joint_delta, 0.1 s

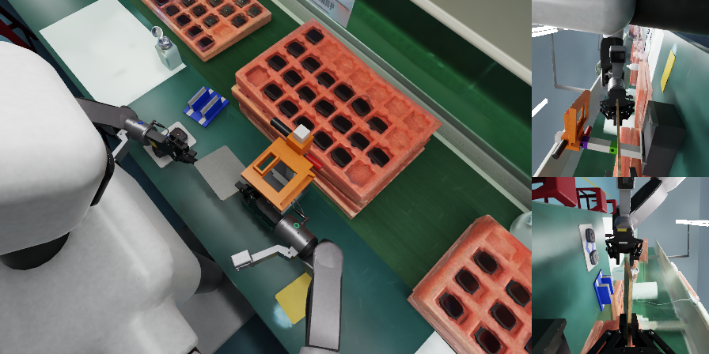R joints 5 48 -41 -104 -56 -54 -5, 247 19 151, -5 99 -15, 14 16 98, 4. L joints 27 63 28 -91 78 -39 65, 208 170 132, 34 -93 10, -14 -16 -98, 21. Camera 142 -195 851, 23 26 -94, 75 -66 0

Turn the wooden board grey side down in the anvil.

R519516465504543513503496 L508513498517515506533501
